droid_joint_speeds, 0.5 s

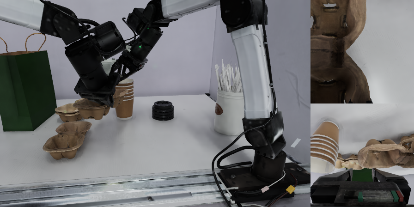R joints 37 106 97 -48 -18 -26, 344 -72 198, 21 56 -80, -93 36 1, 36. L joints -75 112 96 -48 -27 -48, 194 -33 154, 54 -24 -81, -38 -92 2, 10. Camera -395 -84 339, 94 -13 -31, -13 -99 0

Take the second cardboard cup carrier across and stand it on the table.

[0.02, 0.05, 0.05, 0.00, 0.00, 0.00, 0.61, -0.04, 0.08, 0.14, -0.09, -0.01, -0.07, 0.95]
